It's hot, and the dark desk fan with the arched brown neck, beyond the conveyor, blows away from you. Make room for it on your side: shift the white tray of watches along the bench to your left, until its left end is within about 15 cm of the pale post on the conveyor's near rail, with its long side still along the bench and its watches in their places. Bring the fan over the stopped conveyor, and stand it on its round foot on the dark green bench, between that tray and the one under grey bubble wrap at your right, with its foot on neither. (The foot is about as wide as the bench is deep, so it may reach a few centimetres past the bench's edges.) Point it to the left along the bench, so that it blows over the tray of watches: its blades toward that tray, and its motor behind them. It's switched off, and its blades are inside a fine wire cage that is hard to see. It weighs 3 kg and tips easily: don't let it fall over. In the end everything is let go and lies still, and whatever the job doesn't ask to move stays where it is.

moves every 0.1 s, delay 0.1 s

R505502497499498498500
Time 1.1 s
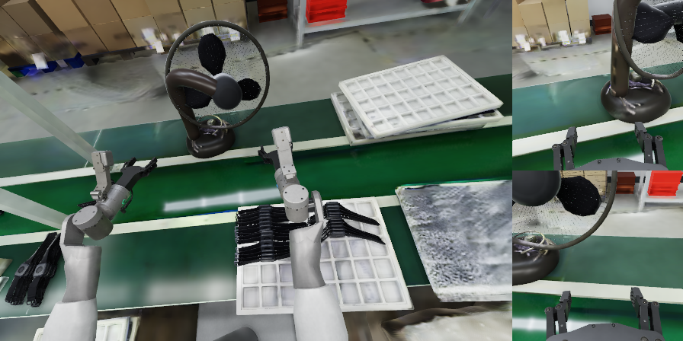C556 R496638366483528594598499518073e514632224 L382639363510526596599499490073e379635221

R509503494497497497500
R521507487495494494500
R527509482493490491500
R522507487495494493500
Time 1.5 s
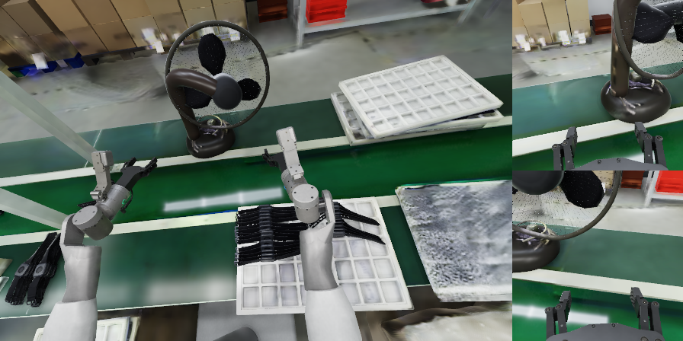C556 R500640363478534591597495526073e521630223 L382639363510526596599499490073e379635221

R521506488495494494500
R524509483493491492500
R527507486495494492500
R524508485494493493500
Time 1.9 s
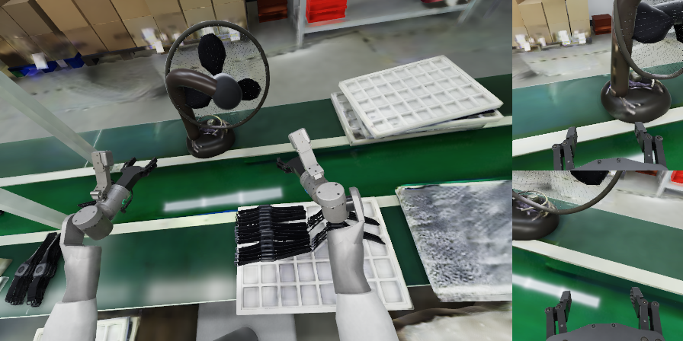C556 R510643357472544586592488536073e534625221 L382639363510526596599499490073e379635221

R526510481493490492500
R527508486494493492500
R525509485494493492500
R527510481493491491500
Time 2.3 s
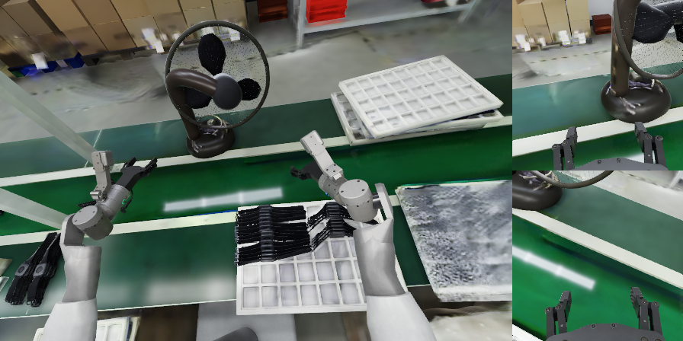C556 R519645351468553578586482548073e545618219 L382639363510526596599499490073e379635221

R525508485494493492500
R525509485494493493500
R527510482493491492500
R526509485494493492500
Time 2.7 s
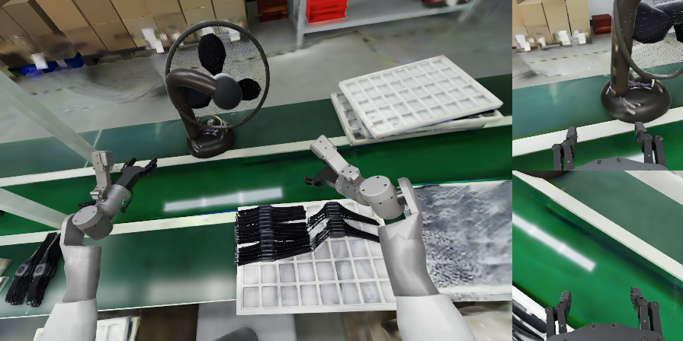C556 R528649345465563569577478560073e554609219 L382639363510526596599499490073e379635221

R525508485494492492500
R528510482493490491500
R525509486494493492500
R525509485494493492500
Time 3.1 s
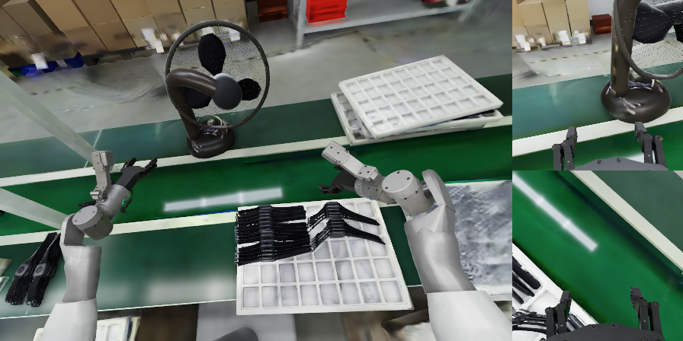C556 R538652338465573559567476570073e561600219 L382639363510526596599499490073e379635221

R527510481493491491500
R525508484494493493500
R524509484493493493500
R528511481492491491500
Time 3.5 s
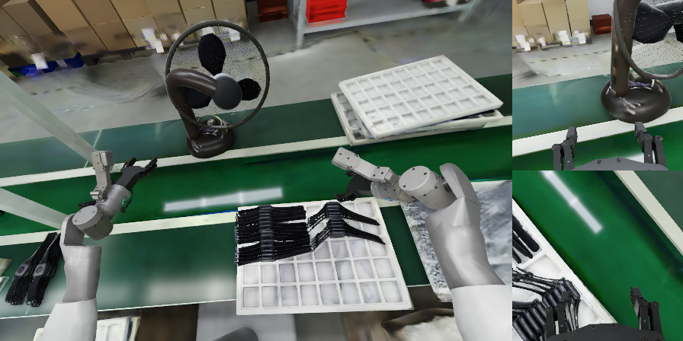C556 R547655332466581548556476579073e565593220 L382639363510526596599499490073e379635221

R524507486494493492500
R524506486495493493500
R528508483493490491500
R525507486494493492500e507480507
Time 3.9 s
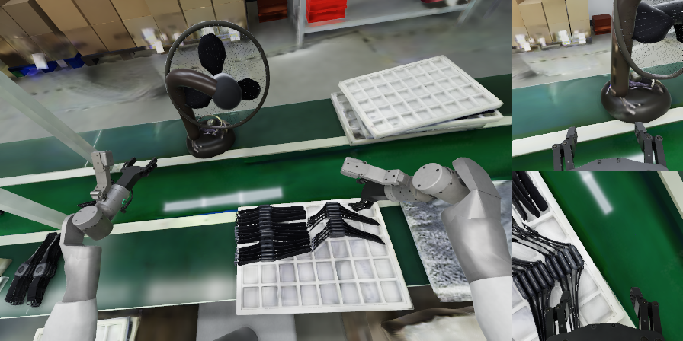C556 R557658325471588537543478588073e568586222 L382639363510526596599499490073e379635221

R524506487495493493500e506479507
R528508482493490491500
R524507485494493493500
R523505487495493493500
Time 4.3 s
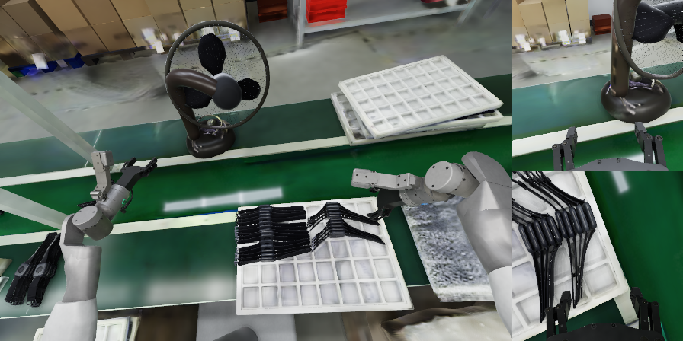C556 R567662319477594525530482594073e570580225 L382639363510526596599499490073e379635221

R528508483493491491500
R523506487494493493500e502490508
R523505488495493494500e502490507
R527505485494491492500
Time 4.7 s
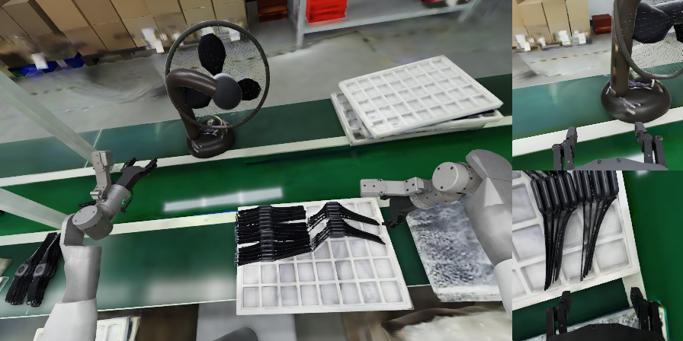C556 R576665312484598515517488598073e571578228 L382639363510526596599499490073e379635221

R524505486494493493500
R517504490496494495500
R515504491497495495500
R513504492497496496500
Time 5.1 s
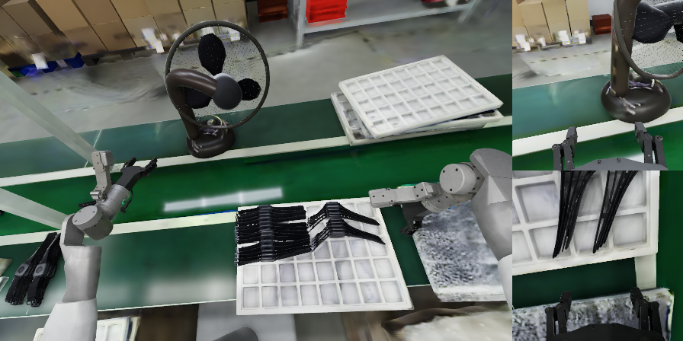C556 R585667307492599507506494600073e571577229 L382639363510526596599499490073e379635221

R511503493497497497500
R509502495498497497500e501493504
R506502496498498498500e501491504
R507500497498498498500
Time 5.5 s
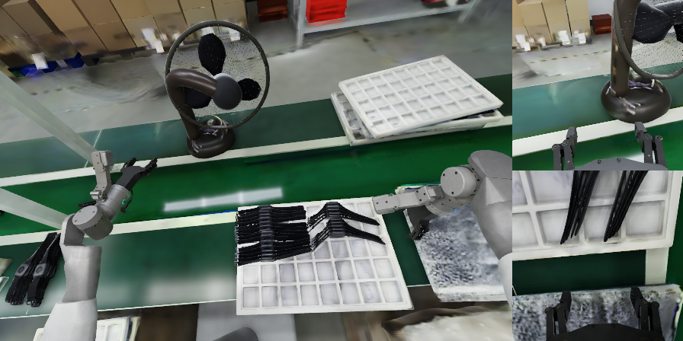C556 R589668304497600503501497600073e571576230 L382639363510526596599499490073e379635221

R507500498499498498500
R507501497499498498500
R506502496499498498500
R504501498
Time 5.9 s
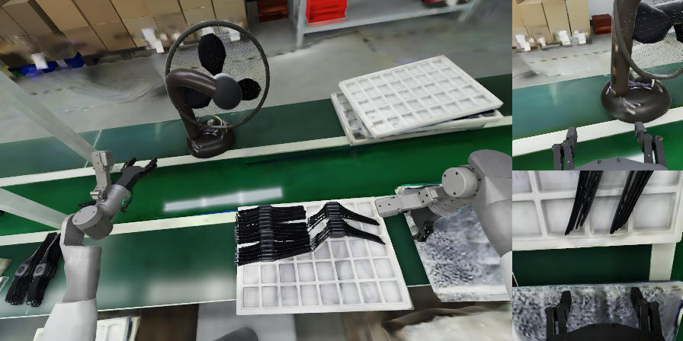C556 R591669303499600501498499600073e571575231 L382639363510526596599499490073e379635221

R502500499
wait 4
R499507499
R498514498
R495526496
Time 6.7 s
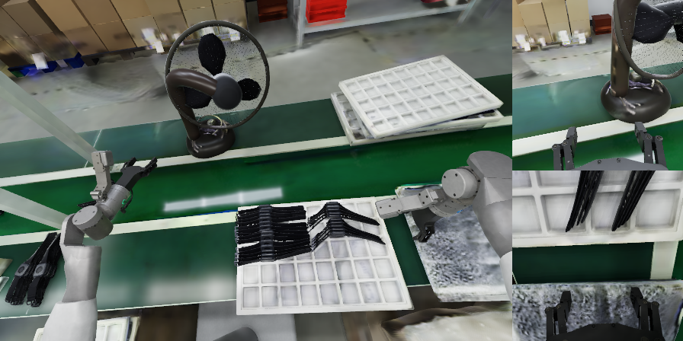C556 R592670303500600501498499600073e571576231 L382639363510526596599499490073e379635221

R494534496
R494527496
R491522497
R490524498
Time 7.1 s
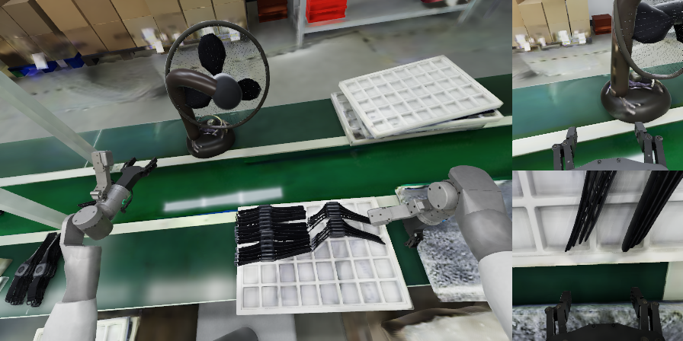C556 R589681301500600501497499600073e569581232 L382639363510526596599499490073e379635221

R486521497
R486512498e500500502
R486504500e502495502
R487500500
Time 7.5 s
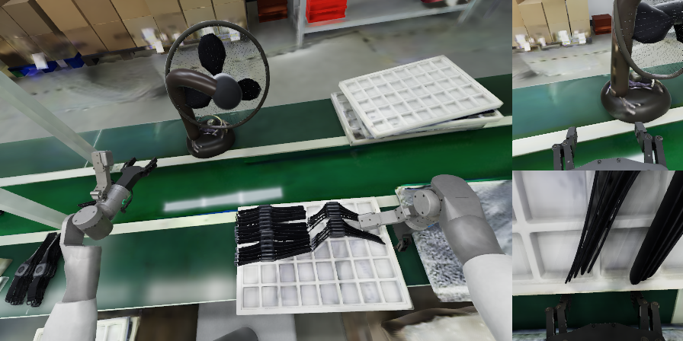C556 R584688300500600500498500600073e568584232 L382639363510526596599499490073e379635221

R485499502
R478500501
R472501501
R471501500
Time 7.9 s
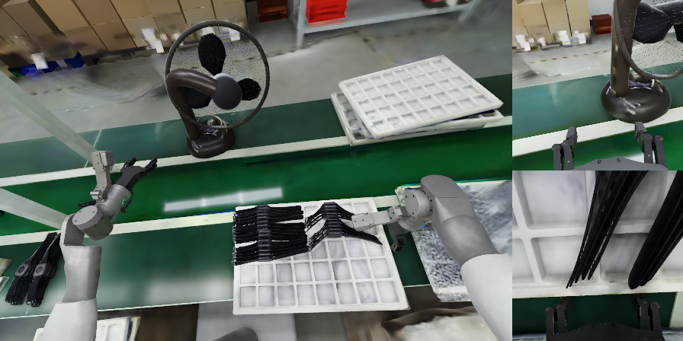C556 R580687300502600500498500600073e569582231 L382639363510526596599499490073e379635221

R471501500500499503500
R471501500500499504500
R470501500500500504500
R470501499499500503500
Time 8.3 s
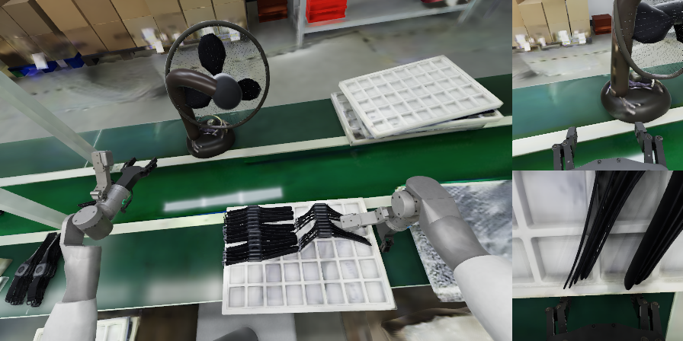C556 R572687301500600500498500600073e569581231 L382639363510526596599499490073e379635221

R470501499499499503500
R469501500500499503500
R469501499500499503500e500498502
R469502498500499503500
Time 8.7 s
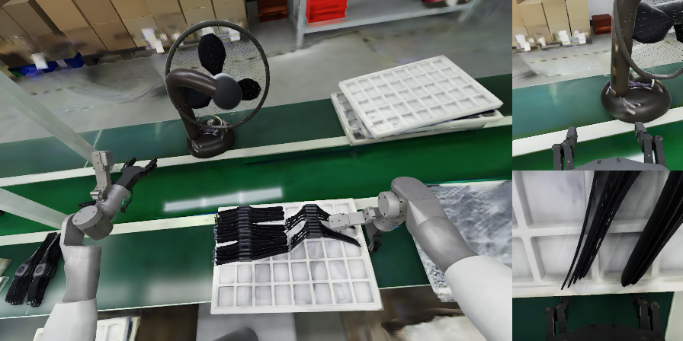C556 R564687300499600500499500600073e569582231 L382639363510526596599499490073e379635221

R470500499500498503500
R470499500500499503500
R469500500500499504500
R469500500500499504500
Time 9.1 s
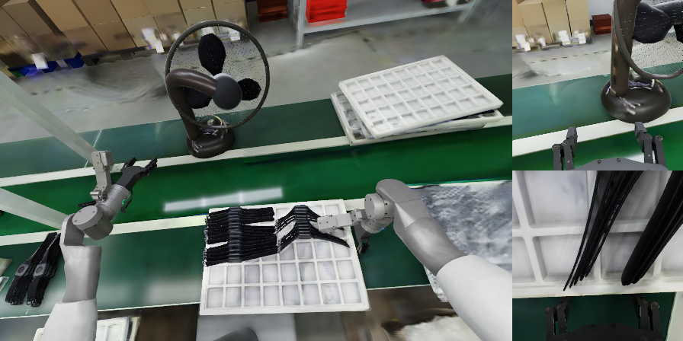C556 R555687300498600500498500600073e569582231 L382639363510526596599499490073e379635221

R469500500500499503500
R469500500500499503500
R469500500500499503500
R469500499499499503500
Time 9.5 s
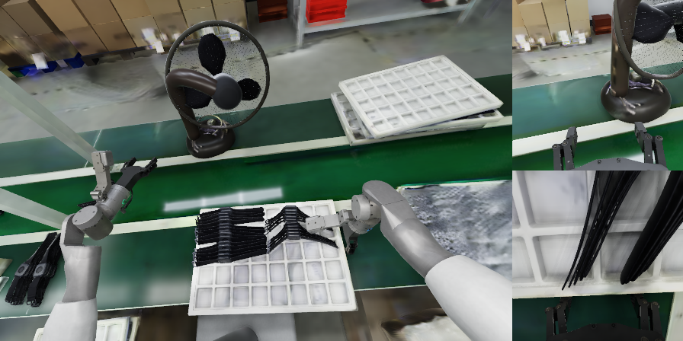C556 R546687300496600500498500600073e568584232 L382639363510526596599499490073e379635221

R469500499499499503500
R469499499500498504500
R470499499500498503500e498502506
R470500499500499503500e498503507
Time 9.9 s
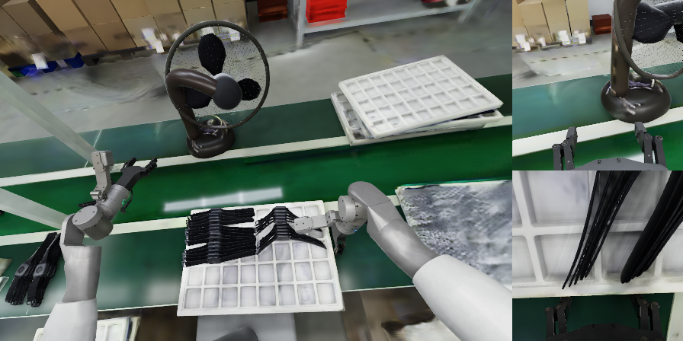C556 R538687300494600500498500600073e567586233 L382639363510526596599499490073e379635221

R469499500500499503500
R469499500500499504500
R469499499500499504500
R470499499500499503500
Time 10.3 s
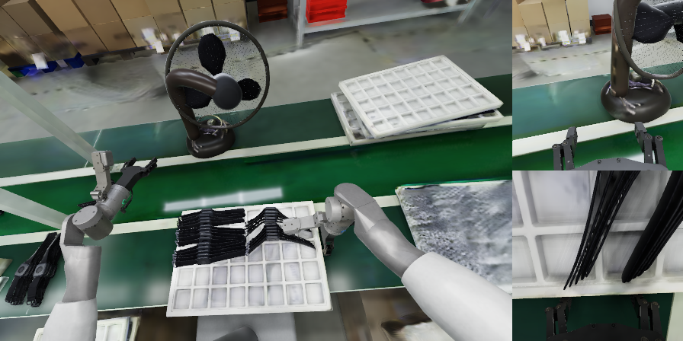C556 R529688299493600500498500600073e566588235 L382639363510526596599499490073e379635221

R470499499
R469499499500499503500
R468499498499499504500
R469499498499499503500e496504510
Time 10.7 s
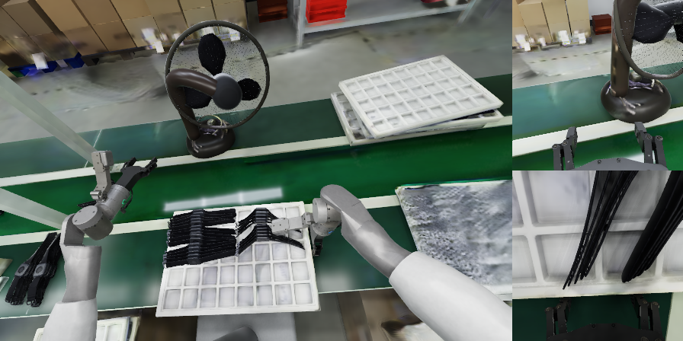C556 R520688299491600500498500600073e565591236 L382639363510526596599499490073e379635221

R470498499500499503500e496503511
R470498499500498503500
R470498499500498503500
R470498499500499503500
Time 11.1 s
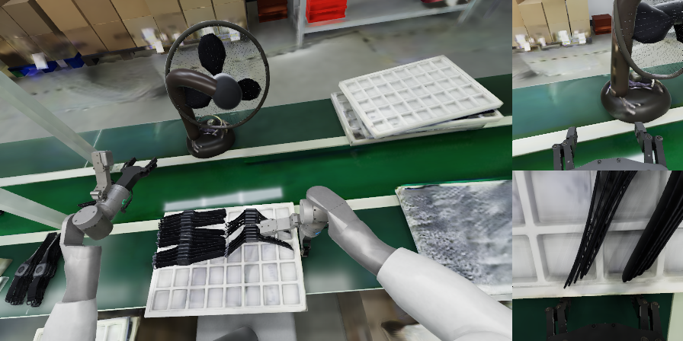C556 R511688299489599500497500600073e563593239 L382639363510526596599499490073e379635221

R471498498500499503500
R471498498500499503500
R471498499e493504512
R470498499499499503500e493504513
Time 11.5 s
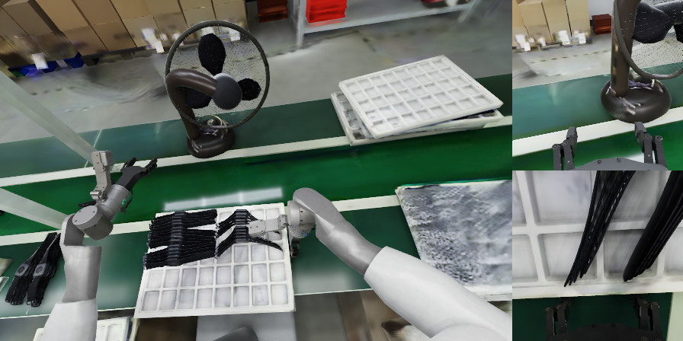C556 R503688299488599500497500600073e560596241 L382639363510526596599499490073e379635221

R470497499500498503500
R471497499500498503500
R472498498
R471498498
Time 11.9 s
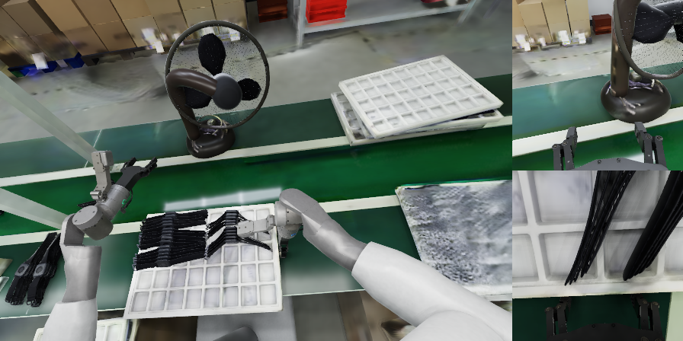C556 R494688299486599500497500600073e558598245 L382639363510526596599499490073e379635221

R470498498500499503500
R470498498500499503500e491503513
R471498498500499503500e491502514
R472497499500498503500
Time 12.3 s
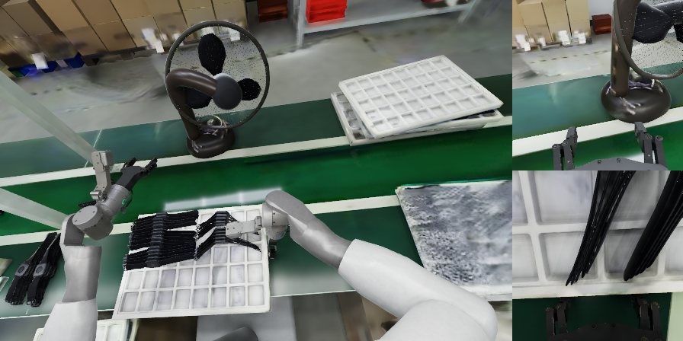C556 R485688298485599500497500600073e554601249 L382639363510526596599499490073e379635221

R472497499499499503500
R472498498
R473498499
R472498499500498502500
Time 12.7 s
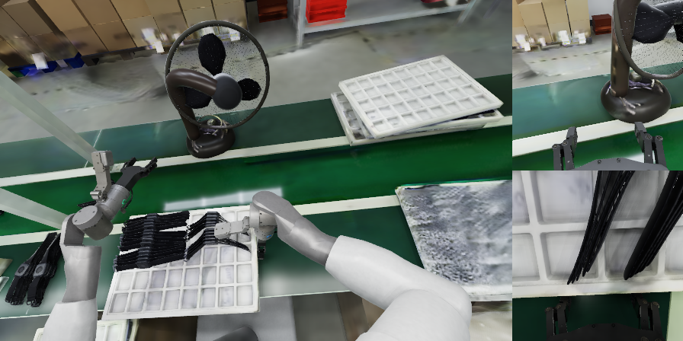C556 R476688298483599499497500600073e550604253 L382639363510526596599499490073e379635221

R472498498500498503500
R473498498
R473498498e488502512
R473497499e488502513
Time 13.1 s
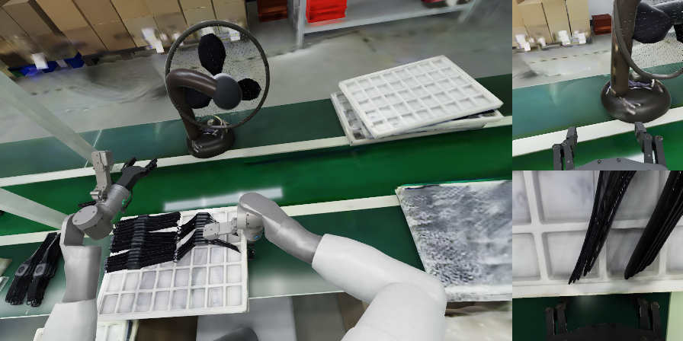C556 R468688298482598499496500600073e545607256 L382639363510526596599499490073e379635221

R474497499500499502500
R475498499
R482497499
R487495500
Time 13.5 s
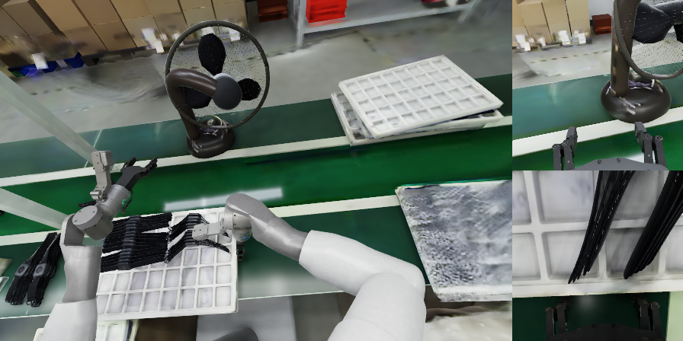C556 R460688298481598499496500600073e541608259 L382639363510526596599499490073e379635221

R498490504503499501500
R504485508505499501500
R507480518510499500500
R509477526515499499500
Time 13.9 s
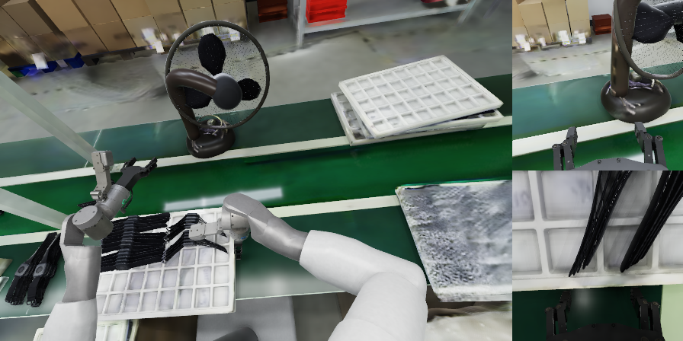C556 R460684299480598503494495600073e542607259 L382639363510526596599499490073e379635221

R507474530518499499500
R506474531519500499500
R505475530519500499500
R505476527518499499500
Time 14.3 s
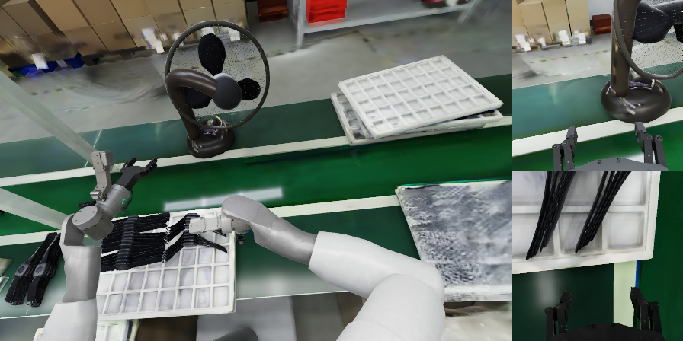C556 R463675312482594528493470595073e546604258 L382639363510526596599499490073e379635221

R504483518512499500500
R503490511508500500500
R502495506504500500500
R501498501
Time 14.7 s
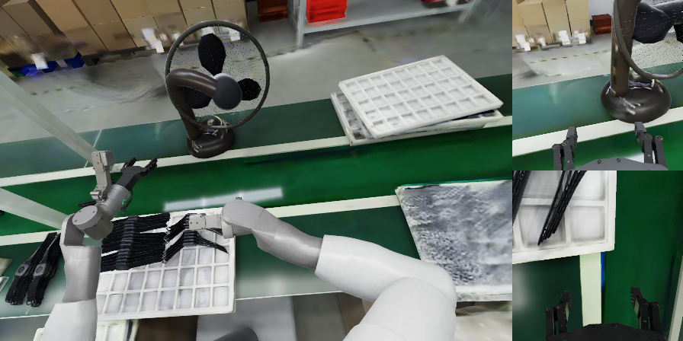C556 R464668319482588543492455589073e548603257 L382639363510526596599499490073e379635221

hold
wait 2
L503498503501501501500e499500502
L511492510502503504500e496499509
L523482519505506509500e492497519
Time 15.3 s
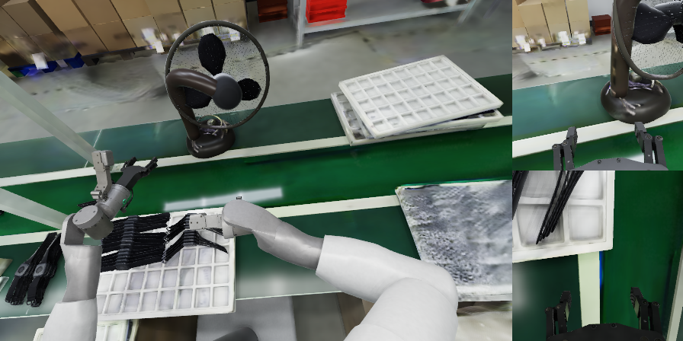C556 R464668319482588543492455589073e548603257 L383638364510526596599501489073e378635222

L534473527508508514500e488495528
L542467532511510519500e484491535
L548462534513512523500e481487541
L551460534514512526500e479482545
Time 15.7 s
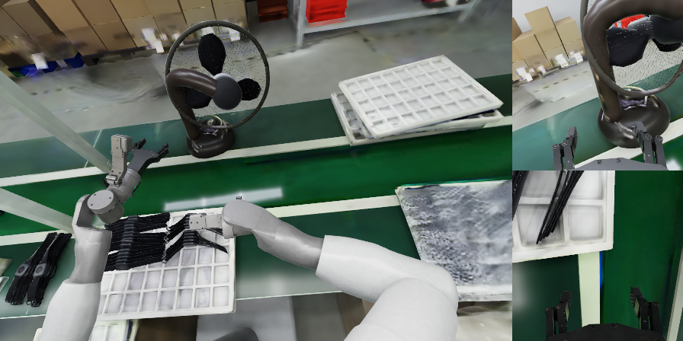C556 R464668319482588543492455589073e548603257 L397627375517517597595524479073e373632233

L550461532516512529500e478477547
L546463528517512532500e477472546
L538469525517511534500e477468543
L530473522518510535500e478464540
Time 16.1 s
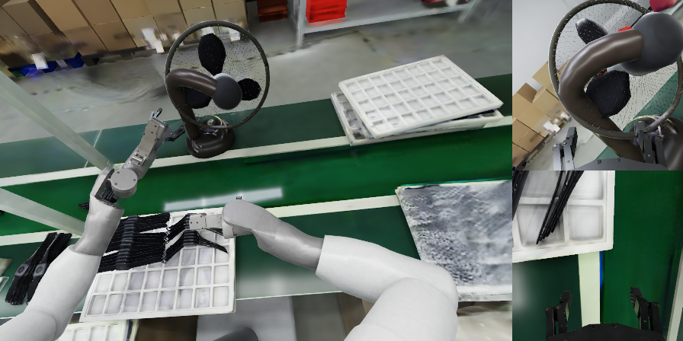C556 R464668319482588543492455589073e548603257 L416613386529504596571566475073e365623250

L519479520517508535500e478463535
L509484519515507533500e480462530
L500488518513506531500e482464524
L492491516512504527500e484467519
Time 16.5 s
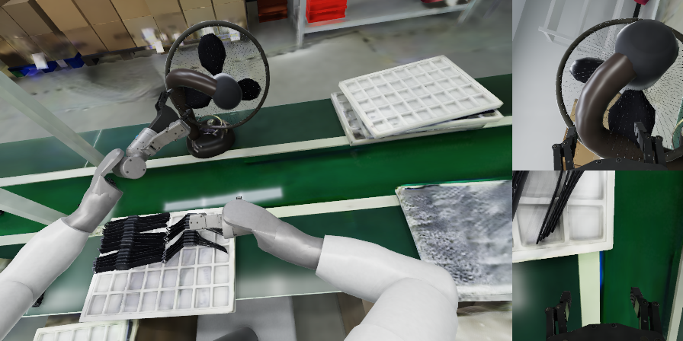C556 R464668319482588543492455589073e548603257 L424605394539499592530595488073e357609263

L488494513509503522500e487472513
L489496510506502517500e490479509
L492497507504500510500e494487505
L496499503502500504500e498494502
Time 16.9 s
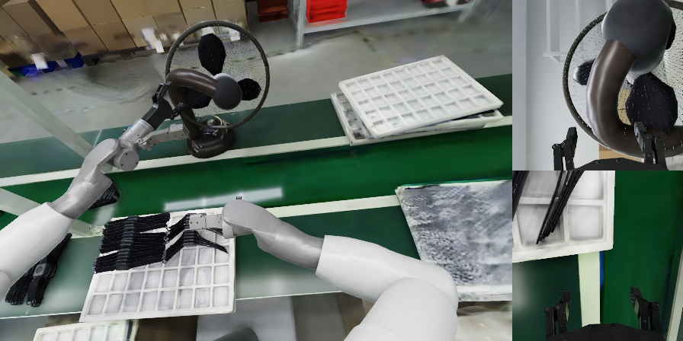C556 R464668319482588543492455589073e548603257 L420603399543500590502600499073e352599268

L498500501
hold
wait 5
L501501505
L503501510
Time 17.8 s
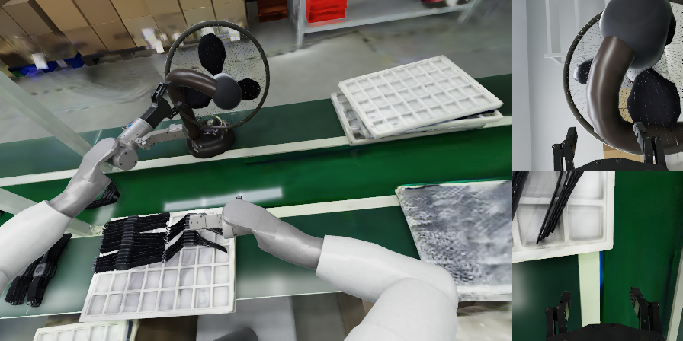C556 R464668319482588543492455589073e548603257 L419603399543500590500600500073e352598269

L507502518
L510502525500499500500
L511502527
L512501523
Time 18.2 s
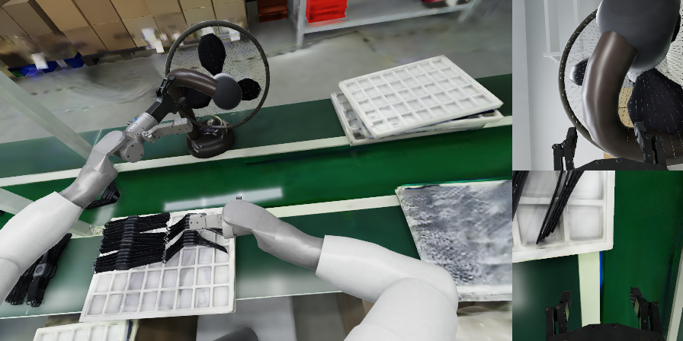C556 R464668319482588543492455589073e548603257 L421604407542500591500600500073e359597274

L507500516
L506500513
L507500512
L508499510
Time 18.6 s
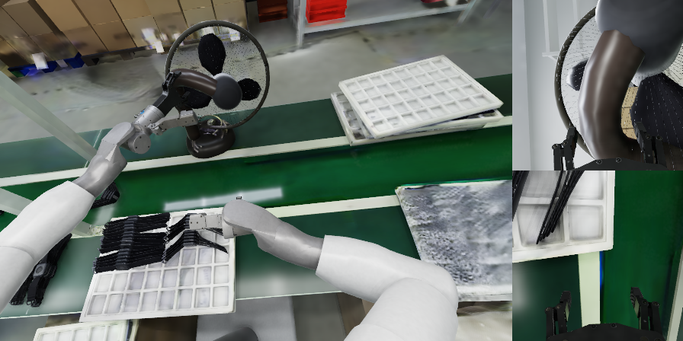C556 R464668319482588543492455589073e548603257 L424604414542500591500600500073e367595279

L505499507
L504500506
L505500506
L506500507
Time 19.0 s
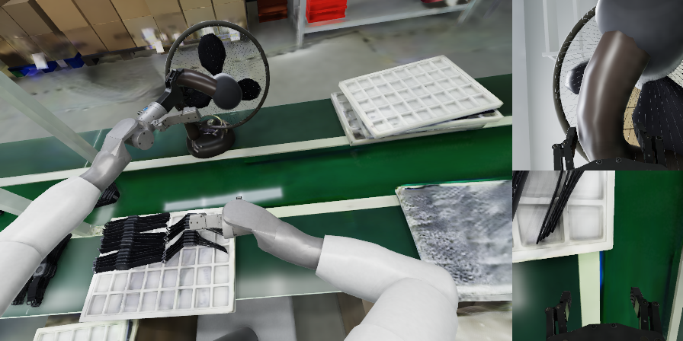C556 R464668319482588543492455589073e548603257 L425604417542500591500600500073e371593281

L505499506
L504500505500500500460
L502500505500500500460
L502498503500500500460
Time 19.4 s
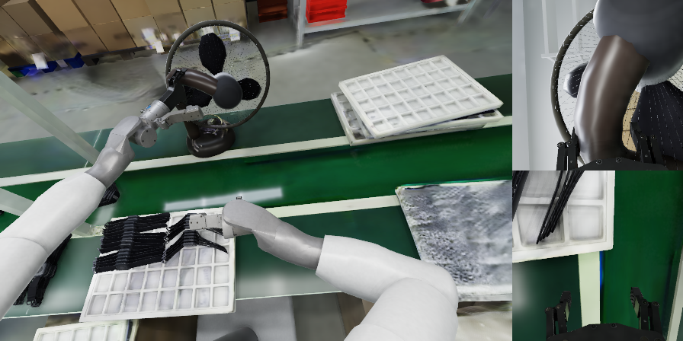C556 R464668319482588543492455589073e548603257 L427604419543500590500600500057e375592282

L500499501500499500460
L500499501500499500460
L500499501500500500460
hold
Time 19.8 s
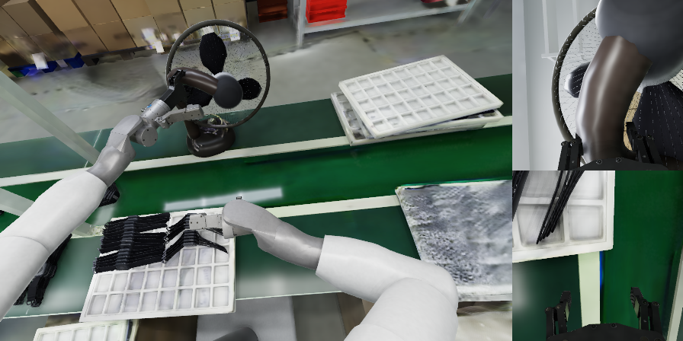C556 R464668319482588543492455589073e548603257 L427604419543500591500600500053e376591283

hold
hold
hold
L500494500
L500490500
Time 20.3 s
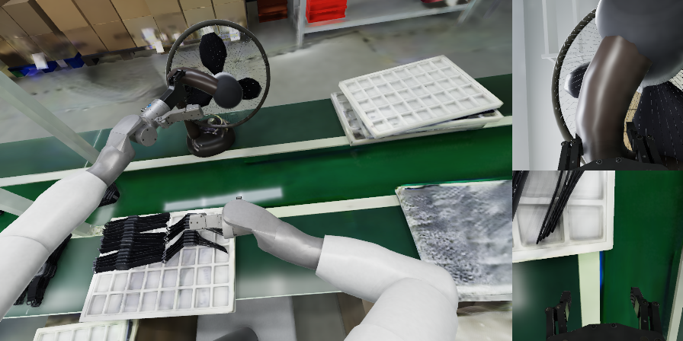C556 R464668319482588543492455589073e548603257 L427604419543501590500600499053e376591283

L500490500
L501491501
L501491501
L501491501
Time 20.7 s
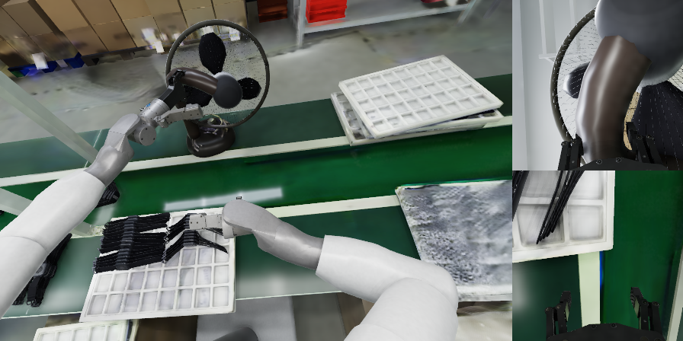C556 R464668319482588543492455589073e548603257 L427604419542502591499600498052e375591283

L501491501
L501491501
L501491501
L501492501
L501492501
L501493501
L501493500
L501493500
L501494500
L500494500
L500494500
L500495500
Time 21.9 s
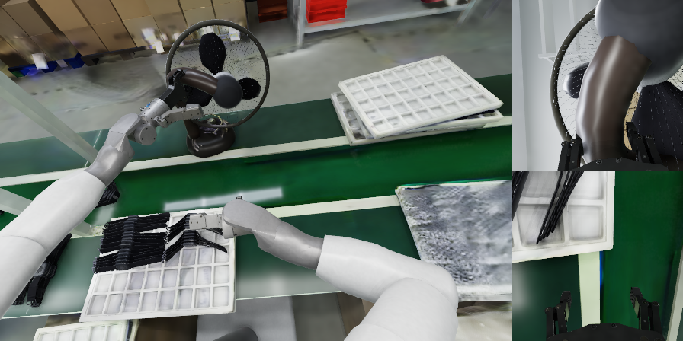C556 R464668319482588543492455589073e548603257 L427604419542502591499600498052e375591283

L502495500
L503495500
L503495500
L502495500
L502495500
L503490500
L502485500
L504476499502499499490
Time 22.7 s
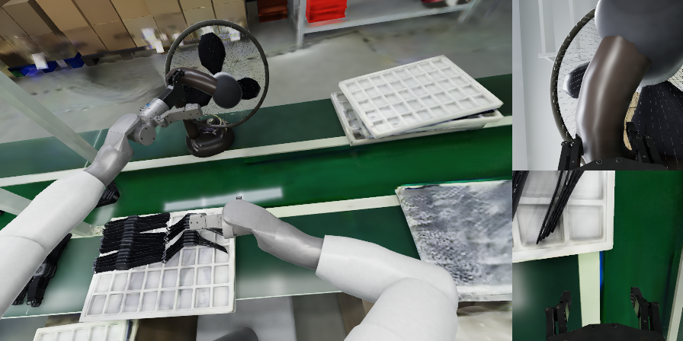C556 R464668319482588543492455589073e548603257 L427604419542503591498600498052e375591283

L505467499503499498490
L511462497504498498490
L516463496505496498490
L521472493504494498490
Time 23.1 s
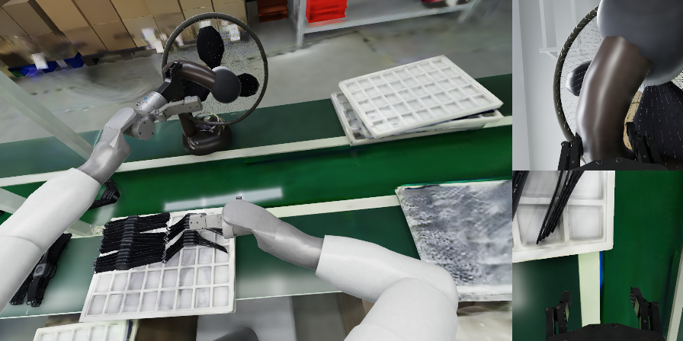C556 R464668319482588543492455589073e548603257 L427597419538501593499600499053e374590283

L524480492503493499490
L528489491502493499490
L528496490501494500490
L522499492501496501490
